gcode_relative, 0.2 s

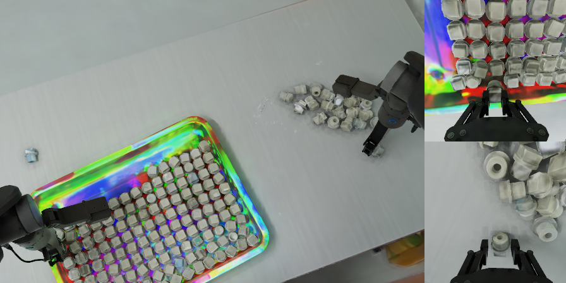R 459 -398 31, -9 -1 -100, 65 -76 -5, 34. L 337 314 67, 0 -1 -100, -97 -24 0, 17. Camera 108 33 1162, 35 -6 -94, -17 -99 0

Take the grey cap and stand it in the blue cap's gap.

T1 G91 G1 X-0.9 Y-0.2 Z-5.2 A0.0 B0.0 C0.0 S33.1
T2 G91 G1 X-0.6 Y-0.6 Z-3.0 A0.0 B0.0 C0.0 S0.0
